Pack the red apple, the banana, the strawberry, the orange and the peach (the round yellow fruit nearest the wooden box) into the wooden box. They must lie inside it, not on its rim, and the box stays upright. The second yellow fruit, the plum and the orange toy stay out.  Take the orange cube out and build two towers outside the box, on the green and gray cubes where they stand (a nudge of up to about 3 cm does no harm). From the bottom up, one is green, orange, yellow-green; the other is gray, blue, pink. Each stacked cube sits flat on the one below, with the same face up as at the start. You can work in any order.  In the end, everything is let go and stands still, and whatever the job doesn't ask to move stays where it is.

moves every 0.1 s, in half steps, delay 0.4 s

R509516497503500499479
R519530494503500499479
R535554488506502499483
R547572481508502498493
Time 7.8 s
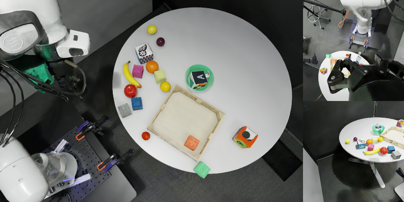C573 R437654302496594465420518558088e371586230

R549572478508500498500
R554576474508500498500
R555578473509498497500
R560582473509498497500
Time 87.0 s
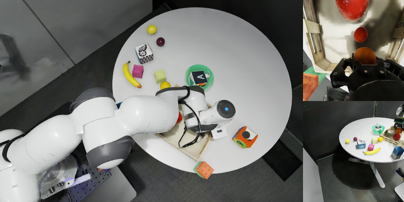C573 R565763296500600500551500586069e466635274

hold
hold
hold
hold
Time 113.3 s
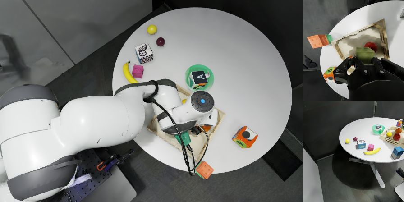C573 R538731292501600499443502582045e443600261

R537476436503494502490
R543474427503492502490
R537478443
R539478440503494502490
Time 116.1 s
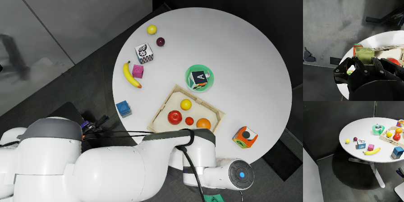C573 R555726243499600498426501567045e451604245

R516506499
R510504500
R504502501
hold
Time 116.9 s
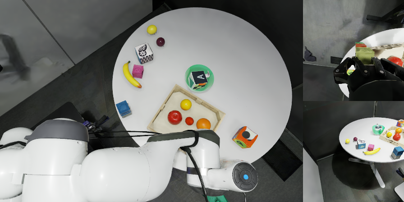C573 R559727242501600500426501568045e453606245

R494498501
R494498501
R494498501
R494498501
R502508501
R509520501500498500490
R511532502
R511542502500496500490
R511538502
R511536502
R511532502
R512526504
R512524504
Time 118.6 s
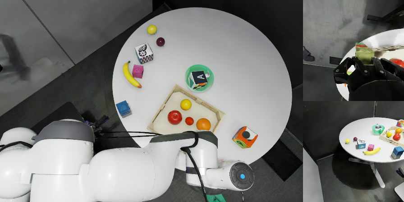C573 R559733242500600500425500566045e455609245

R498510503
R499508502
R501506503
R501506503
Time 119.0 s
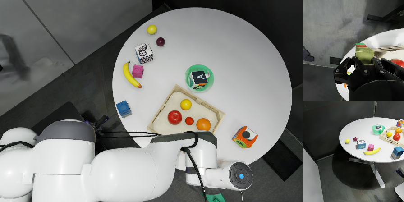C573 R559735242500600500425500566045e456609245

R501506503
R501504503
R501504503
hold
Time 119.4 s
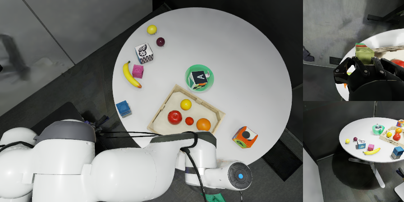C573 R559735242500600499425501566045e456609245

hold
hold
R501500498500500500540
R501500498500500500540
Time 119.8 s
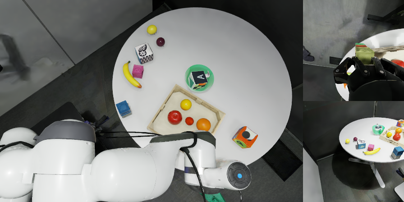C573 R558736242501600500425501566045e456609245

R501500498500500500540
R501500498500500500533
R501500498500500500523
R501500498500500500514
hold
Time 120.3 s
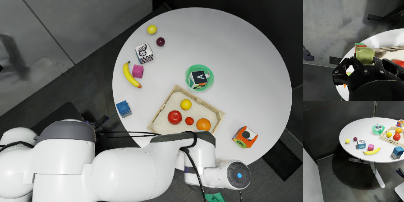C573 R558736243501600500425501566059e456609245

hold
hold
hold
hold
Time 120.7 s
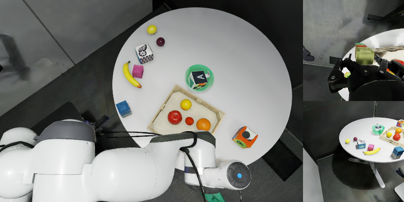C573 R558736243501600500425501566087e456609245

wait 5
R493488500
R484474501
R479446510499498502500
R473418518499496502500
R457412541501492503491
R441420557498490503491
R431436564498490503493
R423462573497490505500
R419480575497490505500
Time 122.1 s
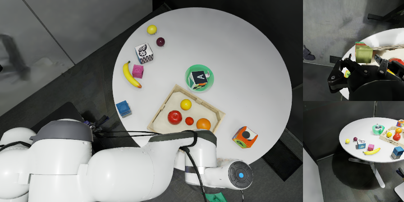C573 R559731244502600500424501565086e454607245

R419490575495492504500
R433494555495496504500
R435496555494496501500
R437498556494496498500
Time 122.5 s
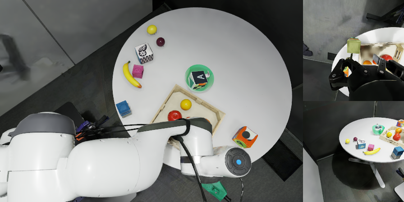C573 R554723255502600502420500560078e448601248

R434502564494496498500
R443500551494498498500
R441500554494498498500
R441500554492498497500
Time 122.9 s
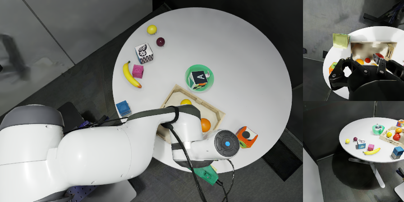C573 R546723266499600503417498556078e444599251

R436500561492496497500
R444498549494498498500
R444498553494498498500
R444500553494498498500
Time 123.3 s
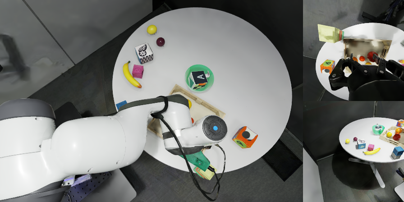C573 R540725277499600503415498553078e442597253

R441502561494496498500
R448500547495498497500
R448500551493498495500
R448500551493498495500
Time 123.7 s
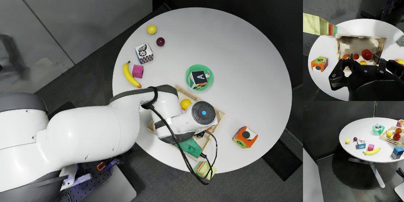C573 R533727287499600502413498549078e439596256

R442502560493496495500
R450498548495498497500
R449500550494498498500
R448500551494498498500
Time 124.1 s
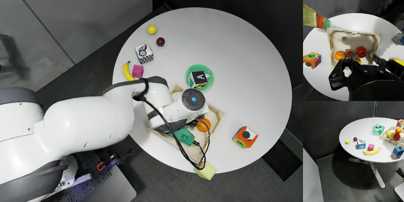C573 R528728297499600503412498547078e438595259

R445502559495496497500
R453502547495498497500
R453504550495498497500
R454506553493498495500
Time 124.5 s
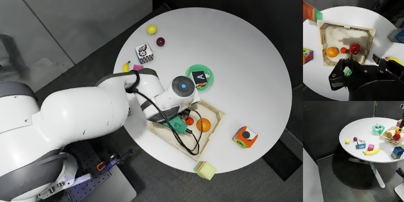C573 R521730307499600502410498543078e437595262

R451508561493496495500
R459508549495498497500
R458512554495498497500
R457514555495498497500
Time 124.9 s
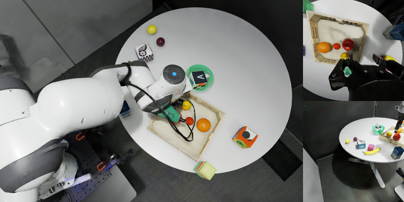C573 R514731319499600502408498540078e435595265

R454516563495496497500
R464514553495498497500
R465514558495496497500
R467514562495496497500
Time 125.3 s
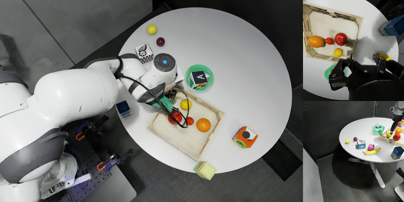C573 R508732328499600502407498537078e434595268

R464516570495496497500
R472514558
R470516562497498498500
R470516564497496498500
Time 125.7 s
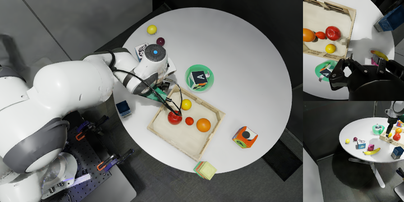C573 R500734338499600501405499532078e434596272

R464518573495496497500
R474514555495498497500
R472518558495498497500
R471520560495496497500
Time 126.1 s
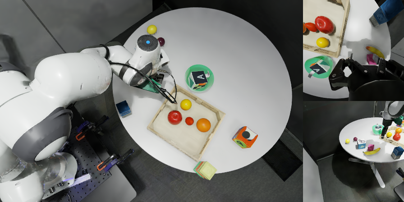C573 R494736348499600502404498529078e434598276

R474520555495496497500
R473524557495496497500
R475526551495498497500
R479526544495498497500
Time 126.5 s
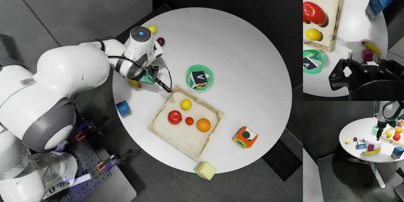C573 R489737357499600502403498526078e434600280

R490520529493500495500
R495520521493500495500
R497520515493500495500
R498520513495500497500
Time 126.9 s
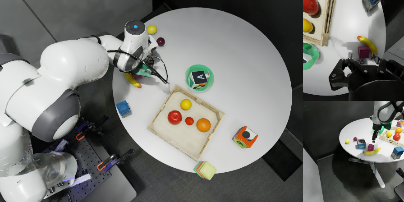C573 R484740366499600502402498522078e435604284

R498520511495500497500
R499516509495502497500
R500518507495502497500
R501518506496500495500
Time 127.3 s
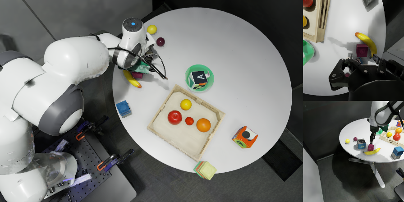C573 R481743371499600502402498519078e436606287

R502522504495500494500
R502518501495502494500
R503512499496502495500
R506508499496504495500
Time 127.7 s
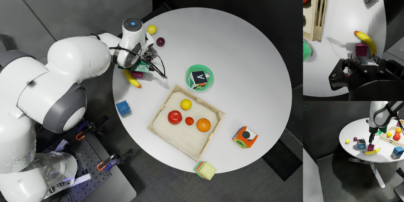C573 R480745373498600502402498518078e436608289

R507504497496504495500
R507504497496504495500
R507504497496504495500
R505504496496502495500
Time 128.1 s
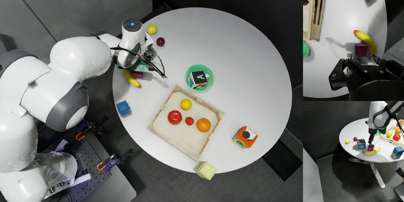C573 R479747374498600502402498517078e437609290

R504504498
hold
hold
hold
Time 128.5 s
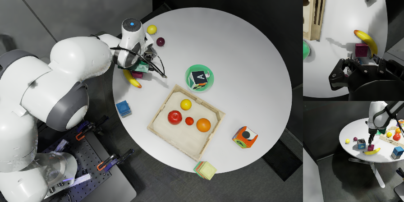C573 R480747374499600501402499518078e437609290

hold
hold
hold
hold
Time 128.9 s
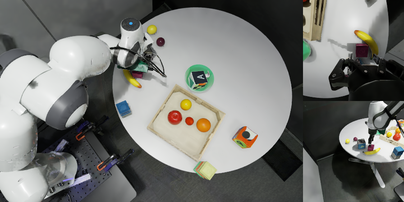C573 R480748374501600500402501519078e437610291

R505518503
R512536508
R512554508
R510566510
R506564509
R504558508
R504542508
R504530508
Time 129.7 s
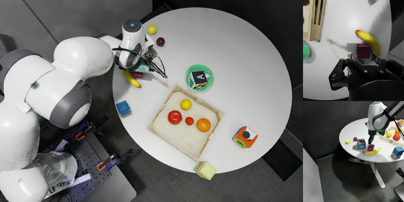C573 R481750374501600499402501518078e438612292

R498512503
R491500496
R491494496
R492494494
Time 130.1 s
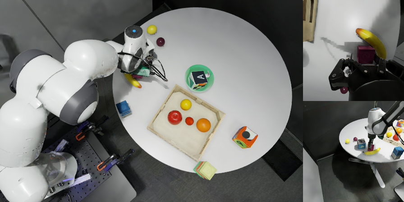C573 R481760374500600499402500518078e440617295

R493494493500500500460
R496494492500500500460
R496494492500500500460
R496494492500500500460
